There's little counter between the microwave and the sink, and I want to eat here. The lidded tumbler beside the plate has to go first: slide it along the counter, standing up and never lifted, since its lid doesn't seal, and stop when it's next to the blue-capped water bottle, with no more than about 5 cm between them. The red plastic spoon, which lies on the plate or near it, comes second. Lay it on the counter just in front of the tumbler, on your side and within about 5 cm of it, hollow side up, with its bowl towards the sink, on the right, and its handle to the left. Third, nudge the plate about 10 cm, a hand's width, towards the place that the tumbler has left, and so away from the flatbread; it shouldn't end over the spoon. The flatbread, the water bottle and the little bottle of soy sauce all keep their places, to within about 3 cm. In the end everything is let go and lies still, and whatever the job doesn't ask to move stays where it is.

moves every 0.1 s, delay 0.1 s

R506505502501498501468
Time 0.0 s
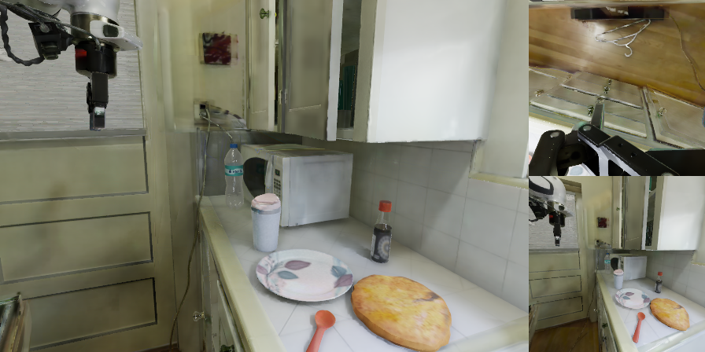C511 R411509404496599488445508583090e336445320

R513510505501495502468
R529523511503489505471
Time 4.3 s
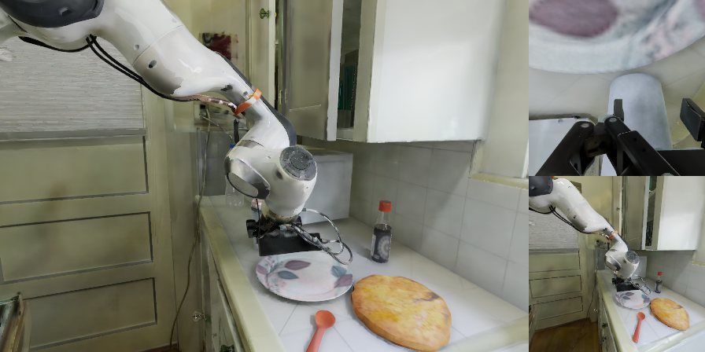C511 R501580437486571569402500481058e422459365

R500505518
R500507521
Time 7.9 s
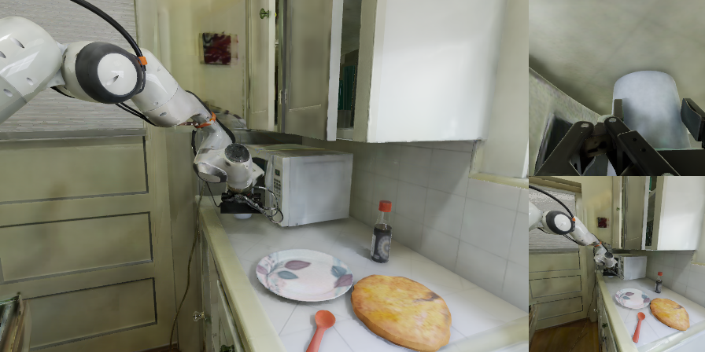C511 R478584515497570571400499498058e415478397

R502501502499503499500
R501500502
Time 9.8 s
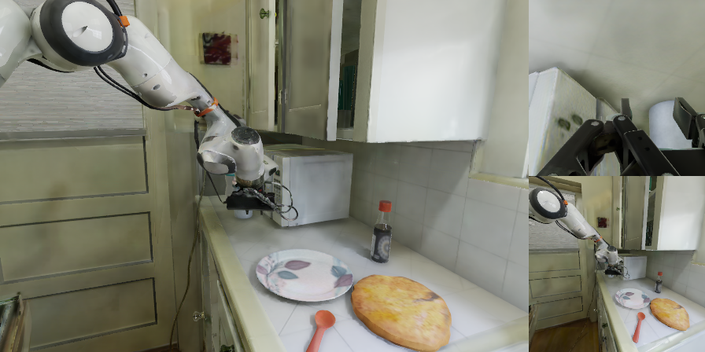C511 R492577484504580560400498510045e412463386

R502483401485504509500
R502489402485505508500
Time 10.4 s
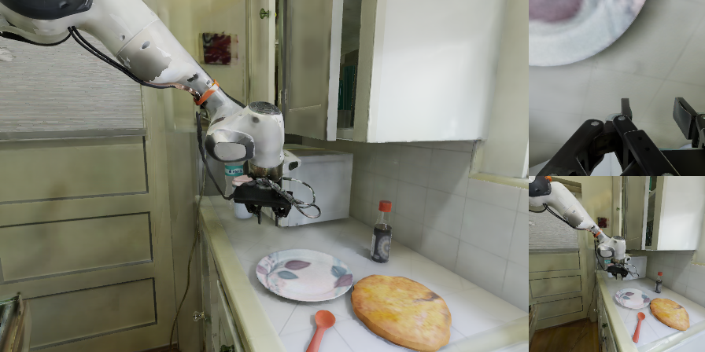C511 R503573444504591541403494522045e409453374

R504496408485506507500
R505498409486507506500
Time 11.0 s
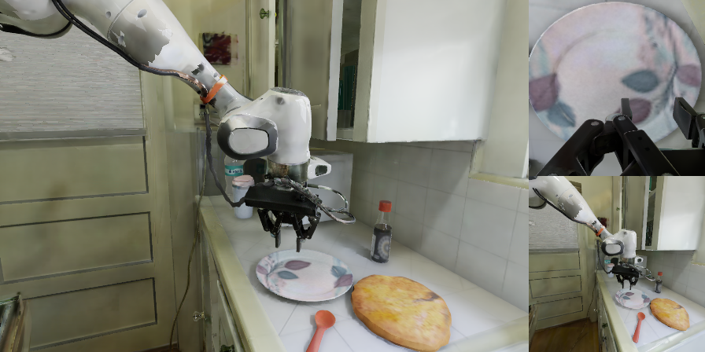C511 R513573404503598520406496535045e410451367

R509517413486507505500
R510521416486507504500
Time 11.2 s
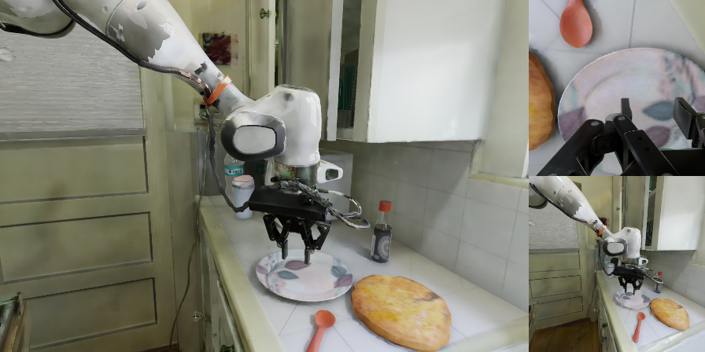C511 R516574391503599514408497539045e412451365

R511524420487507504500
R509527435490505504500
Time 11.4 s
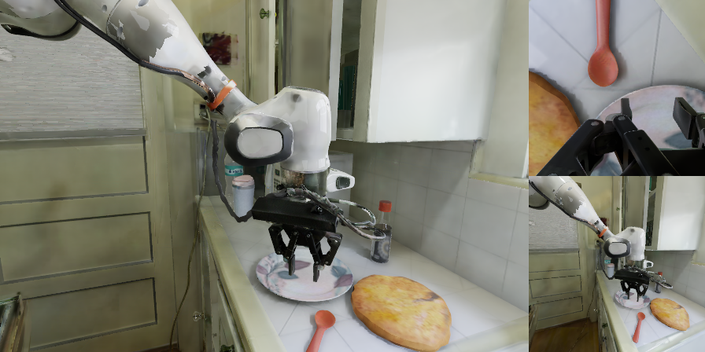C511 R518577379503600507410499543045e414452364

R508530448493503504500
R504531467495501503500
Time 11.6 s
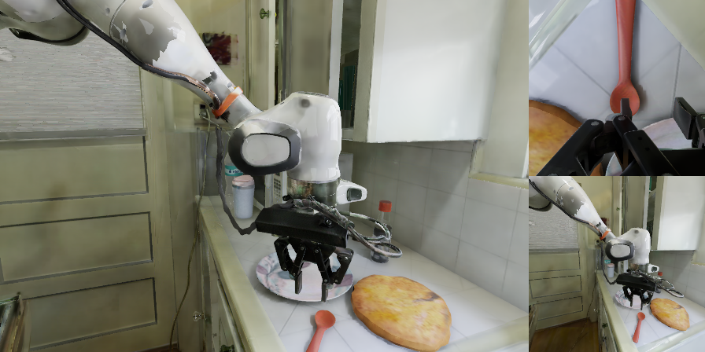C511 R520580369502600503411500546045e417454364

R502532480497499502500
R500527490498498502500
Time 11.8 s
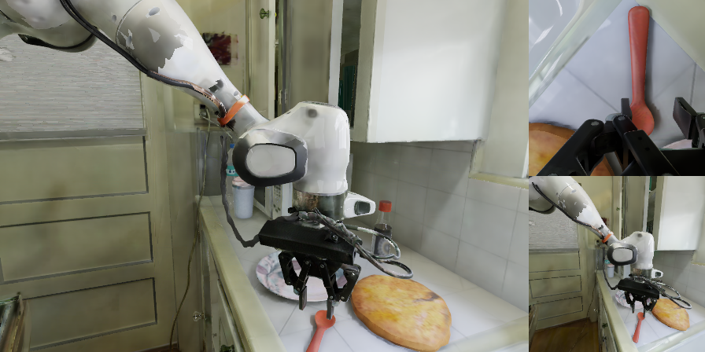C511 R521584364501600501412501548045e419456364

R498522496499497502500
R497514498500497501500
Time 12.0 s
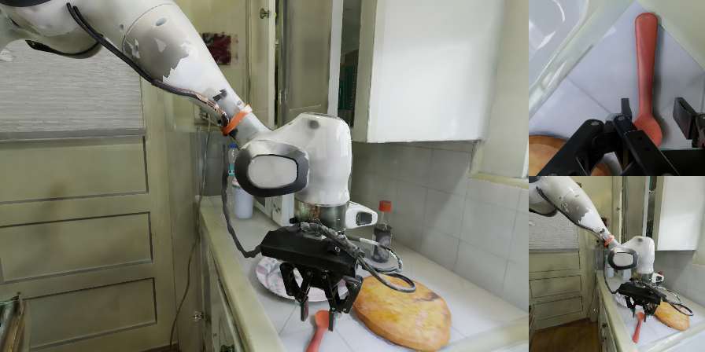C511 R522588363501600499412501548045e421458365

R497508499
R496504498
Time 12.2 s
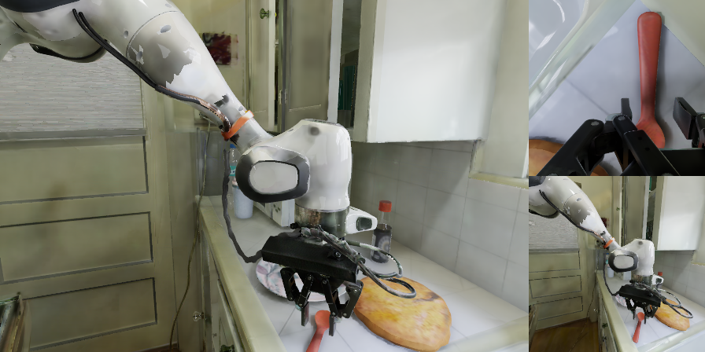C511 R522590363501600498412502548045e422459366

R495502498502498502500
R495502498502498502500
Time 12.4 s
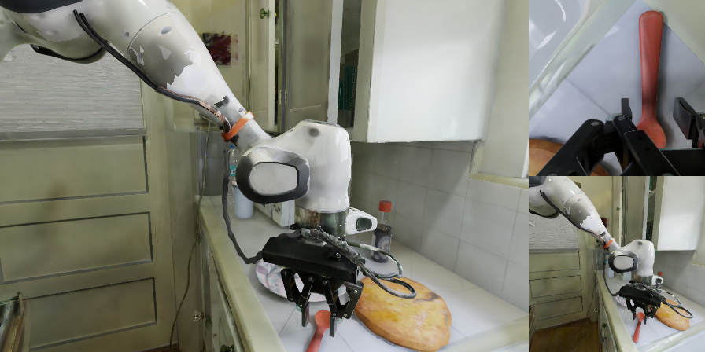C511 R522590363501600498412502548045e422459366

R495503498502498502500
R494502498
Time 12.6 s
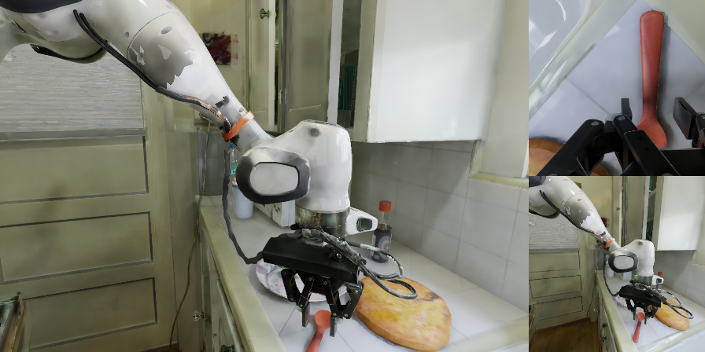C511 R522590363501600498412502547045e423459365

R495501499
R495500500
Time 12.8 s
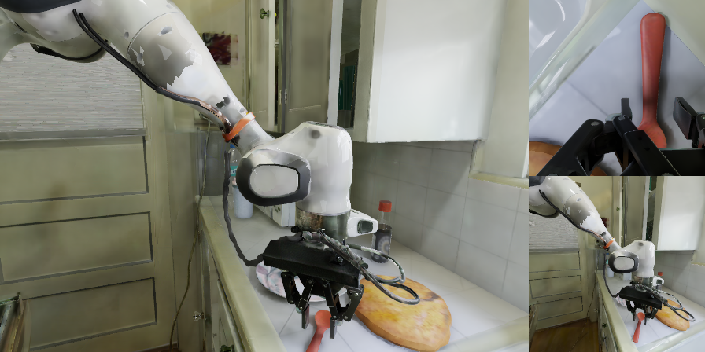C511 R522591362501600499412501547045e423459365

R496499501
R496499502
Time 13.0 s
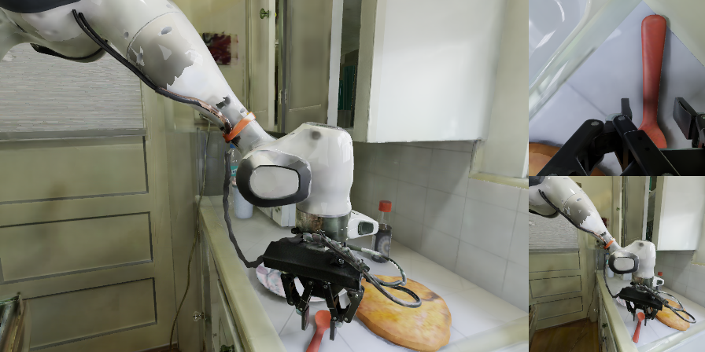C511 R522591362500600499411501546045e423459364

R496498501
R497498501
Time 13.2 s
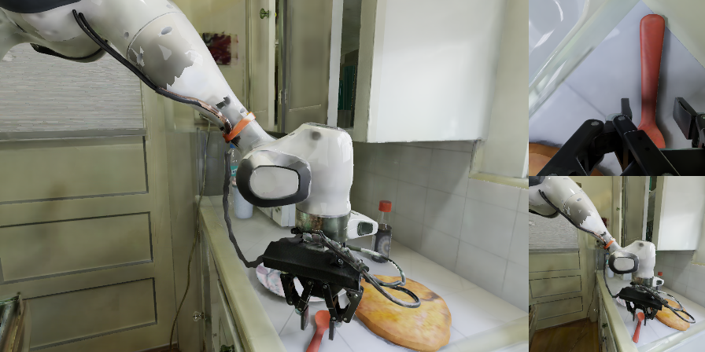C511 R522591362500600499411500546045e423459364

R498498500
R498498500
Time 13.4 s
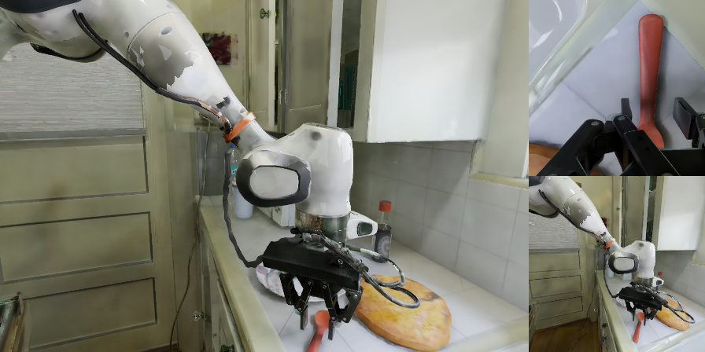C511 R521591362499600499411500546045e423459364

R498498500
R498498500
hold
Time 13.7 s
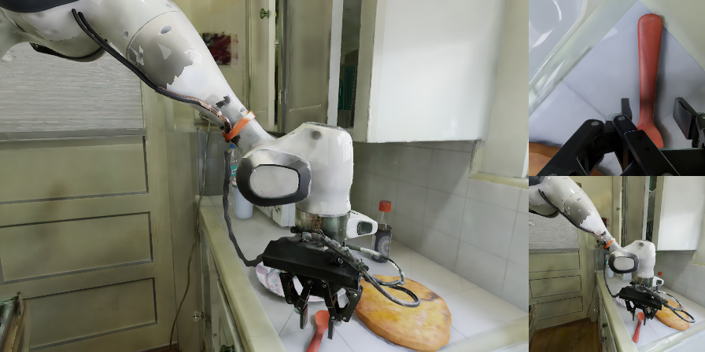C511 R521591362499600500411500546045e423459364

hold
hold
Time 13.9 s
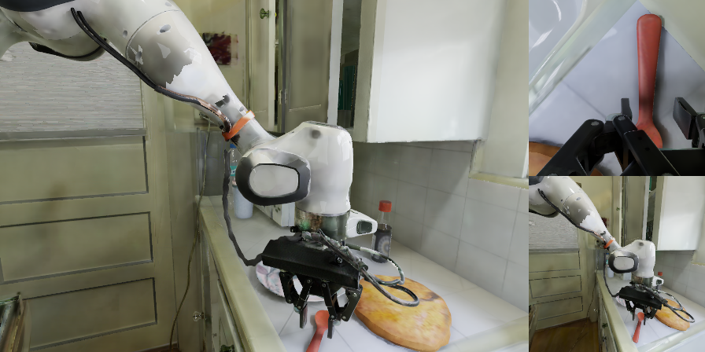C511 R521591362499600500411500546045e423459364

hold
hold
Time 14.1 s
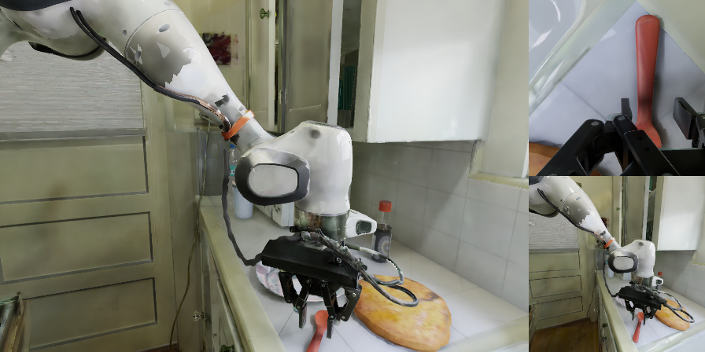C511 R521591362499600500411499546045e423459364

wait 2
R502503500
R503506500499499500500
R504506500
R504509500
R504511500
R504514500
R504516499
